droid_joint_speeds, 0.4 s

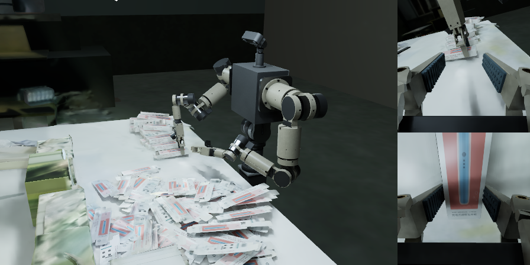R joints 150 -102 35 66 50 -112 -114, 373 -195 33, -10 3 -99, -7 -100 -2, 49. L joints -91 -85 143 -113 -43 41 52, 345 2 119, 17 -96 -24, -96 -11 -25, 53. Camera 944 1677 861, -32 -88 -34, -94 34 0

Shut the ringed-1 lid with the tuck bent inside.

[-0.02, 0.00, -0.01, -0.01, -0.01, 0.02, -0.01, 0.55, 0.00, 0.00, 0.00, 0.00, 0.00, 0.00, 0.00, 0.29]
